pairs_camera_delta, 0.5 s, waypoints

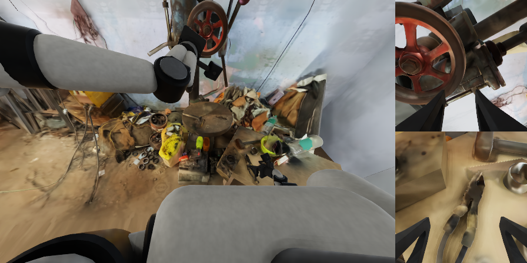R 385 221 737, -30 -11 95, 92 -28 26, 78. L -21 -279 374, 8 -69 72, -49 61 63, 34. Base. Camera 756, 0 -69 -72

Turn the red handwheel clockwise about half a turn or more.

R: position x=+0 y=+0 z=+0 grip=+1 | L: position x=+10 y=+7 z=+10 rotation rx=+2.7 ry=-2.4 rz=+2.9 grip=-1
